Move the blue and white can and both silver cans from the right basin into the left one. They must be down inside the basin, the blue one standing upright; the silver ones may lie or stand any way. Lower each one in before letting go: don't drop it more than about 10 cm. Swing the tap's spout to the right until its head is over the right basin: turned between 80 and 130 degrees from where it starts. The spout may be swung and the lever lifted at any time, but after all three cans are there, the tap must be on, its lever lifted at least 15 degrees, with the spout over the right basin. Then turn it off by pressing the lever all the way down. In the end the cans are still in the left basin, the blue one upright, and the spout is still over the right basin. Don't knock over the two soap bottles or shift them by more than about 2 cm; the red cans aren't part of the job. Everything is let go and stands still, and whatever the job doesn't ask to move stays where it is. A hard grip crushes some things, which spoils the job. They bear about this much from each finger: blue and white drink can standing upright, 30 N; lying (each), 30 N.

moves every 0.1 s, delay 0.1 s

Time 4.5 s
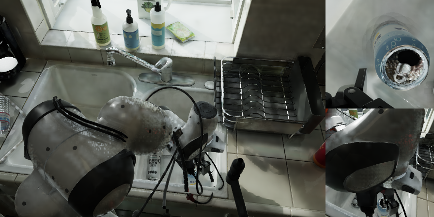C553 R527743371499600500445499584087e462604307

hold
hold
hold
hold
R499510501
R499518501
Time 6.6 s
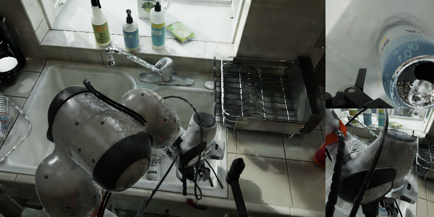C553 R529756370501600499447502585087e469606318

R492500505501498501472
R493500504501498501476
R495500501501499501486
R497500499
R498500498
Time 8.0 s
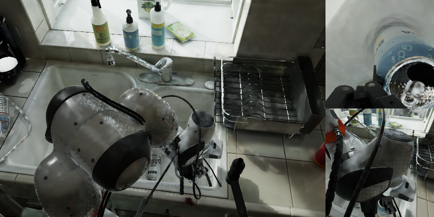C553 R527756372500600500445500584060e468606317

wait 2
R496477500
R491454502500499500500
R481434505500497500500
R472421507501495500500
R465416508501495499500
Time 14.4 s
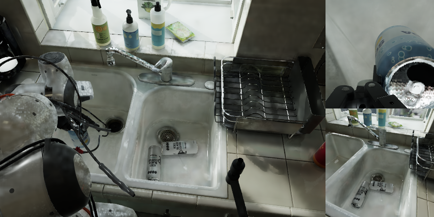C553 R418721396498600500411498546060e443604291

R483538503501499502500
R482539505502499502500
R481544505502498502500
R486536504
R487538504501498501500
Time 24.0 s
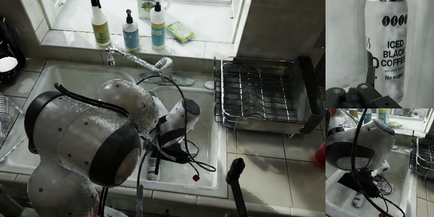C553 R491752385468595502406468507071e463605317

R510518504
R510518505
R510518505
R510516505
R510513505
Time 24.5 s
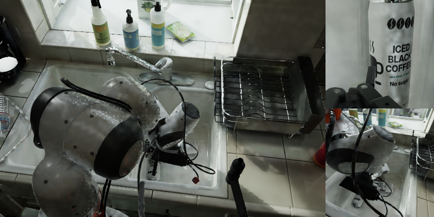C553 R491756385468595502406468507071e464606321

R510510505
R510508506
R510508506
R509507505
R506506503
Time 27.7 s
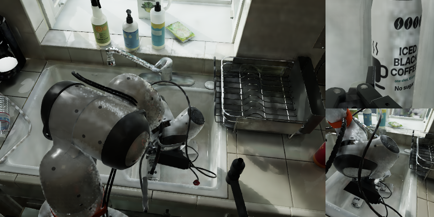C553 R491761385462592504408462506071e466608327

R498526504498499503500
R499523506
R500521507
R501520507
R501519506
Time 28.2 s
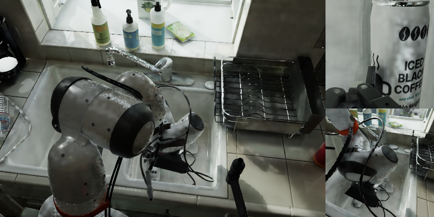C553 R488767385458591503409458506071e468611334

R502518506
R502518506
R502518506
R502518506
R503516505
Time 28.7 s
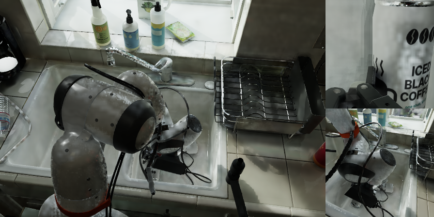C553 R487770385458591503409458506071e469613336

R504513505
R505511505
R505510506
R505509506500500499485
R505509505500500499485
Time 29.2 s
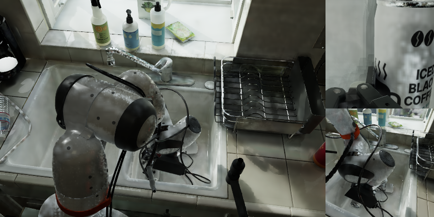C553 R487771385459591503409459506068e469613338

R504509504499500499488
R503507502
R503506500
R502506499
R502506498
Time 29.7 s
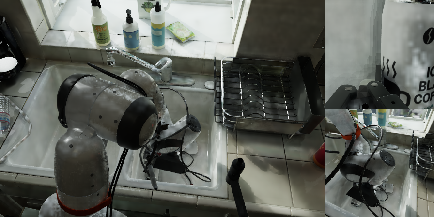C553 R487772387459591503409459505056e469614338

R502506498
R502506498
R502506498
R501506498
R501506498
R501506498
R501506498
R501506498
R501506497
R501506497
R501506497
R501506497
R503482498
R504458498
R503434498
R500414497
R496428495
R493427491
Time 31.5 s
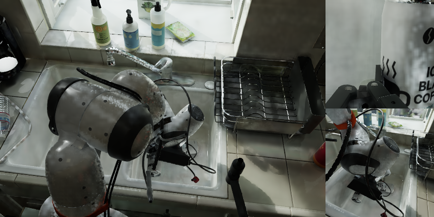C553 R491756390461592503408461504056e466609327

R491427487
R491421485498501500500
R493415485498502497500
R489413489498502495500
R484414493498503494500
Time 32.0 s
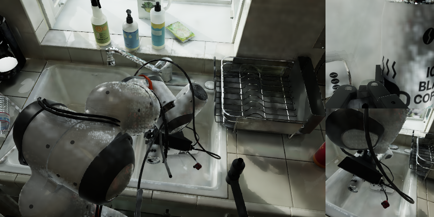C553 R490733390462592503408462504056e460604308

R484439492498502495500
R489464490497502497500
R494485487496501498500
R497497486495501499500
R498500487495501500500
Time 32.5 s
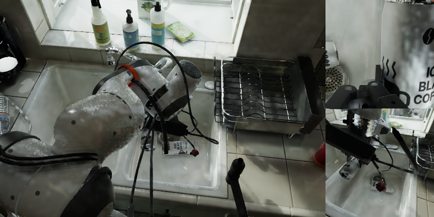C553 R486714391466594506406466504056e453603293

R498500487495501500500
R498500490497501500500
R499499493
R499498496
R499498497
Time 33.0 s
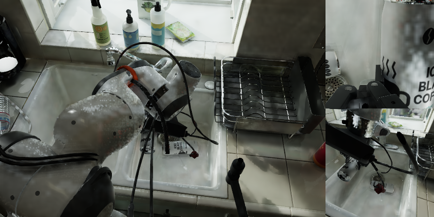C553 R486715389466594502406466507056e453603293

R499498498
hold
hold
hold
hold
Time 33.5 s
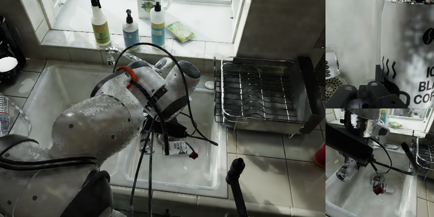C553 R486714388466594502406466507056e453603292

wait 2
R489496509500500498500
R477491516500500497500
R465487523500500495500
R469488521500500496500
R466491524501500496500
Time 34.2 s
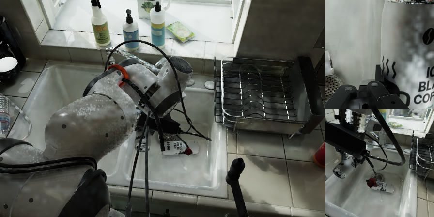C553 R480713390468595501405468507056e451603291

R466495526501501496500
R462498531501501496500
R467500528502501497500
R465501530502501498500
R463502532502501498500
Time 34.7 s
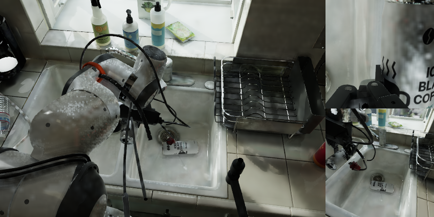C553 R468711396474597500404474508056e450603290

R458504535502501498500
R465504531
R464509533501501499500
R463513534501502499500
R458516537500502498500
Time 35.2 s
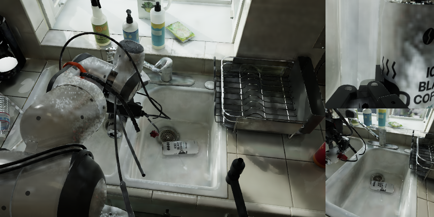C553 R456712403479598501403479508056e449603293

R464514533
R464520532500500499500
R466525532501501498500
R464531533500501497500
R470527528
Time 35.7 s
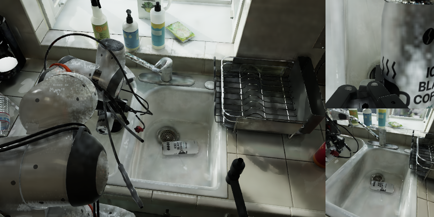C553 R445717410483599501402483510056e449603301

R472531527500500498500
R475536526500500497500
R474541526500500497500
R477535523
R478539522500500498500
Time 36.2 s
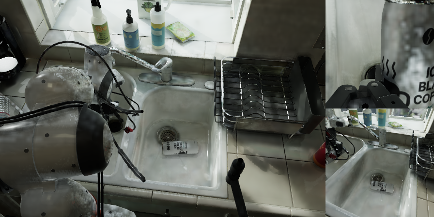C553 R437728415487599500401488510056e449603312

R480542521501500497500
R479547521501500497500
R480540518
R480542517500500499500
R480544518500500498500
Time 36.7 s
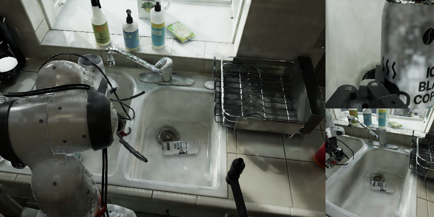C553 R432742418492600500401492511056e450606324

R479549519500500497500
R480542517
R480545517500501499500
R482547517500501498500
R482551518
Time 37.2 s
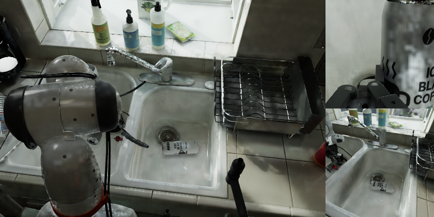C553 R428755421496600500401496511056e450611337

R484543516
R485546515500500498500
R487546515
R488545514501500497500
R489537512
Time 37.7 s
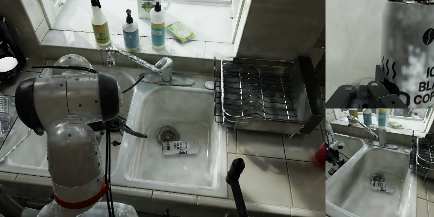C553 R425769423499600499401499512056e448618348

R491534511
R492530510
R494527510
R494526509
R494523508
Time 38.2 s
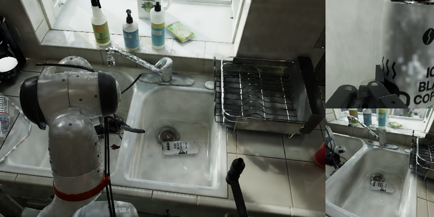C553 R423778424500600499401500512056e446623355

R494519508
R494518507
R494518507
R495519506
R495520506
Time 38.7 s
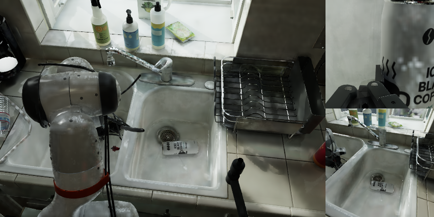C553 R423782425500600499401500512056e445626358

R495517506501500500509
R495514506501500500509
R495512506501500500507
R495510506
R495510506
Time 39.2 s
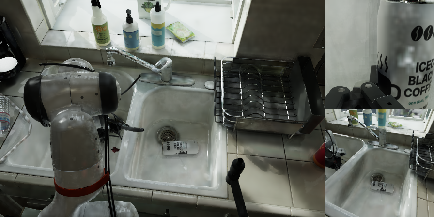C553 R423784425500600499401500512065e445628360

R496510504
R497508503
R498504502
hold
hold
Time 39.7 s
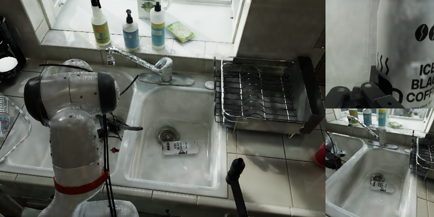C553 R422787426500600499401500512065e444630361

R501498500
R501498499
R500498498
R500498498
R500498498
R500498498
R500498498
R500498498
R500498498
R500498498
R500498498
R500498498
R500498498
R500498498
R500499498
R500499498
hold
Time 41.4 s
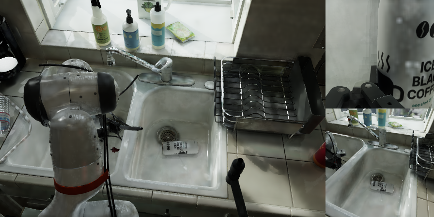C553 R422786427500600500401500512065e444629361

hold
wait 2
R502477499
R504454499
R511434497500506500506
R518422494500511500506
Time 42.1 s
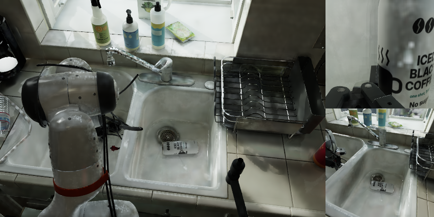C553 R422778427500600500401500514067e445624355

R526419490500515500505
R530421487499517500500
R532424485499518500500
R532426486499519500500
R533427487500519500500
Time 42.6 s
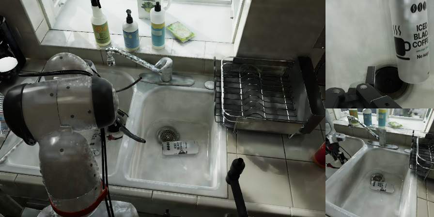C553 R432749425500600500406500534072e448611335

R534428488500520500500
R540433488500521501500
R546437487500522501500
R549452487500520500500
R548464488500518500500
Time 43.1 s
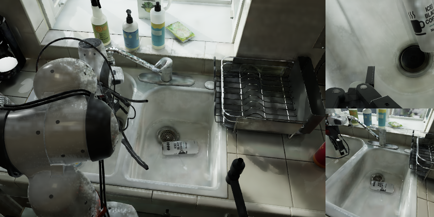C553 R446723422500600500418500557072e451604316

R546474489500516500500
R533485493499512500500
R535490493499511500500
R539493493499512500500
R546494492500513500500
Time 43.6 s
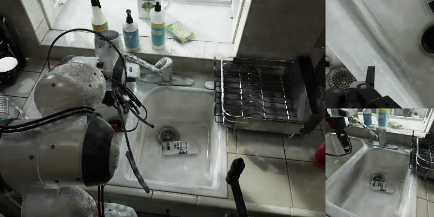C553 R458716418500600500428500569072e452603308

R538495494500510500500
R540498493500510500500
R542500492499510499500
R547503491499512499500
R539502494499509499500
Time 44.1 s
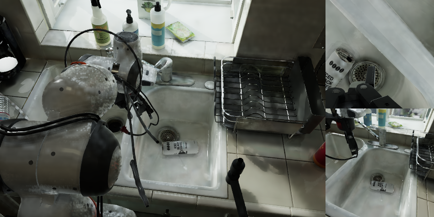C553 R472716415499600500438499578072e454603306

R541507494499510499500
R542512494500511498500
R548517494500513498500
R540515498500510498500
R540522500500510497500
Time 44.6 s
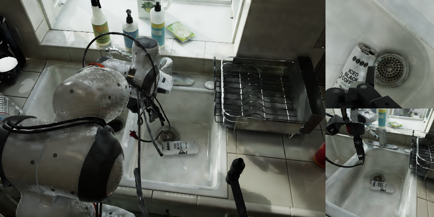C553 R486718410497600500451499587072e455603306

R541528502500511497500
R544534502500513497500
R538529503500510497500
R536532503500510497500
R535536504500510497500
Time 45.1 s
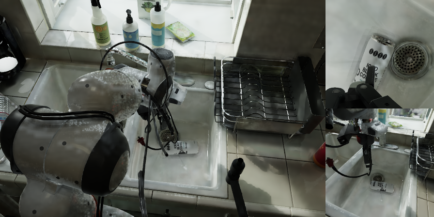C553 R496726408498600499462500592072e458603311

R536541503500512498500
R531535503500509498500
R531538503501510498500
R530540504501511499500
R530543504501511499500
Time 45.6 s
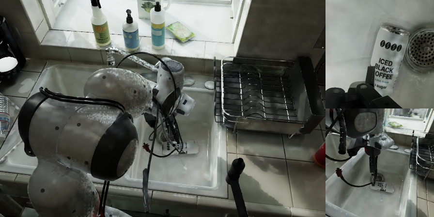C553 R504738406499600499473501596072e461605319

R527537504501509499500
R526534504500508498500
R525530505501508498500
R524527506501507498500
R523524506501506499500
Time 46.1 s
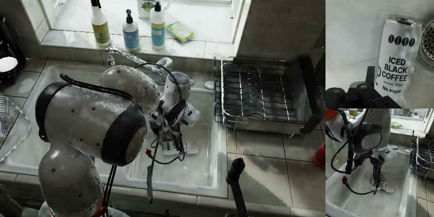C553 R510750405499600499485500599072e465608327

R521521507501505499500
R520518508501504499500
R520516508501504498500
R519515508500503498500
R519515508500503498500
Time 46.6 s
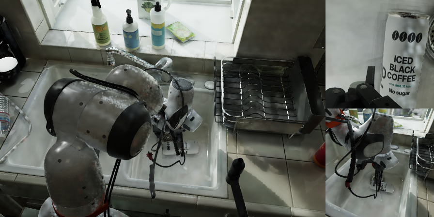C553 R512754404498600500489500599072e466610331

R519515508501503498500
R518513508501503498500
R517511508
R515508508
R515507509
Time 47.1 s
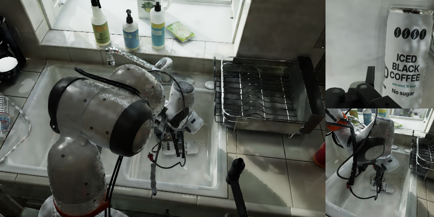C553 R514757404499600499492501600072e467611333

R514506509
R514506508
R512506507
R508506504
R504504503
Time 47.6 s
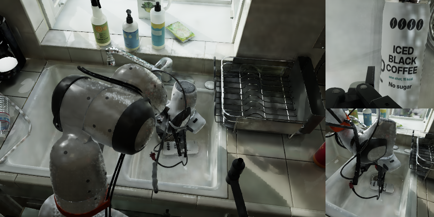C553 R517758405500600500493500600072e468612335

R501501502
hold
R498497500
R498497499
R497498499
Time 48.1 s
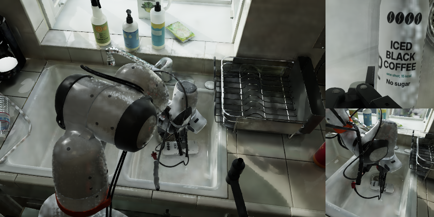C553 R518759406501600500493500600072e469613337

R497498499
R497498499
R497498499
R497498499
R498498498
R498498498
R498498498
R498499497
R498499497
R499500498
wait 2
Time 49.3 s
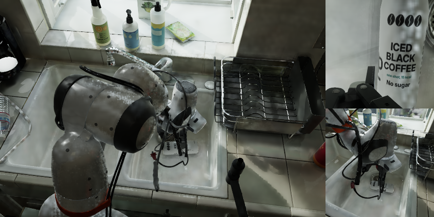C553 R517758406500600500493500600072e469613336

hold
R500513500
R500524500
R501532501
R504529502
R506529503500501499500
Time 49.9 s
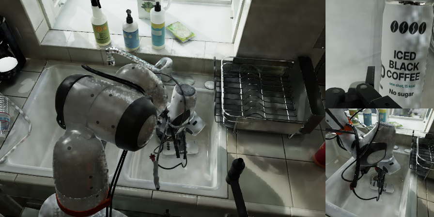C553 R516762405499600500493500600072e469614338

R506526504
R507524506
R507522506
R507521507
R507517507
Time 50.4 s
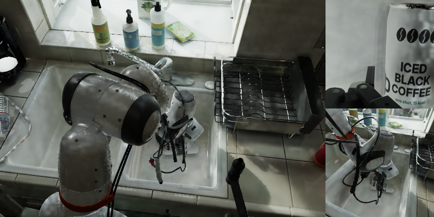C553 R516768404499600500494500600072e471616342

R508516508
R508516508500501499500
R508517508
R508517508
R508515508
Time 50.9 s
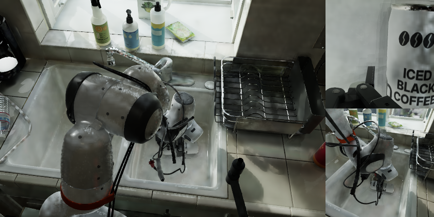C553 R515772404499600500494500600072e472618344

R508512508
R508510508
R508508508
R506508507500500499484
R504506504500500500484
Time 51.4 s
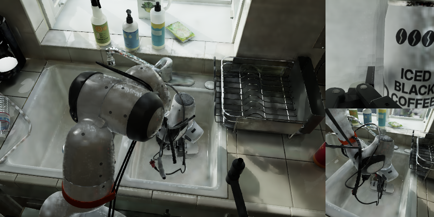C553 R517774405500600500495500600070e473620346

R502504502500500500487
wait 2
R499501499
R499501498
R499501498
R499501498
R499501498
R499501498
R499501498
R499501499
R499501498
R499501499
R499501499
R499501499
R499501499
R499501499
R498477499
R496454499
R492430500
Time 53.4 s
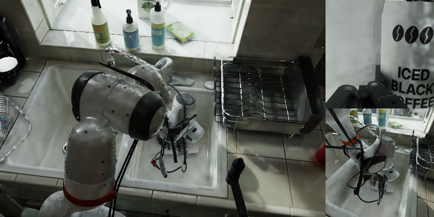C553 R518774407500600500494500600056e473620346

R488411500
R487425497
R483424494499501500500
R482424491498500500500
R481418491498492499500
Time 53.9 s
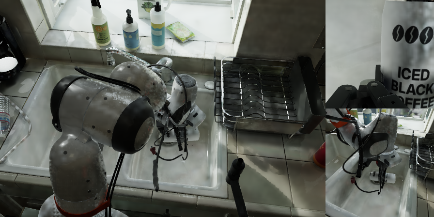C553 R516750410500600501492499600056e466610332

R480411492498486499500
R485431491498488499500
R481435493498485499500
R477439494498480498500
R481454495498484498500
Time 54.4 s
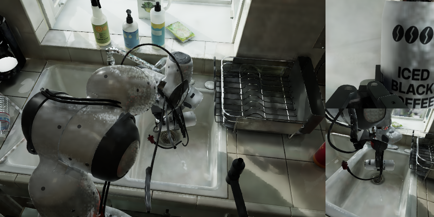C553 R510729410500600500476500597056e461605318

R486467495498490499500
R493479493498496499500
R498487492498498499500
R499489493
R499489493
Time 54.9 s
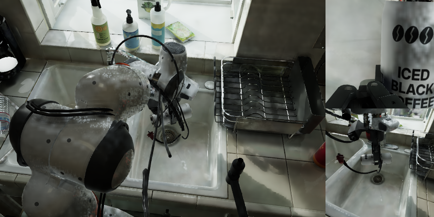C553 R506721410501600500466500594056e459604312

R499489494
R499491496
R500494498
R500498499
hold
